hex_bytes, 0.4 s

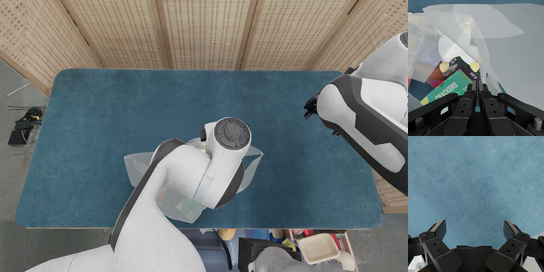R 363 610 271, 0 100 0, 81 0 -59, 85. L 49 707 161, -2 100 4, 98 2 19, 2. Camera 881, 1 94 35, 100 -1 0

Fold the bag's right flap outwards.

80080080080080080000385197D9148087FF7FBFFF
